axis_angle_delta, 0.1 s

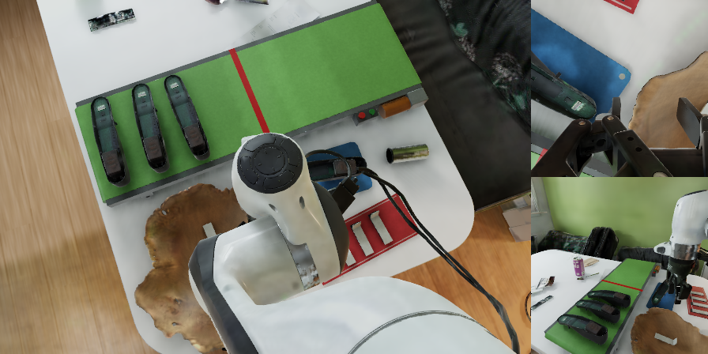R 414 168 109, 0 -2 -100, -79 61 -1, 57. Camera 298 178 854, 24 0 -97, 5 -100 1

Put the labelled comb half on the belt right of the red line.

position: 4.6 -6.1 0.9; rotation: 0.03 0.03 1.00 21.1; gripper: 6.9
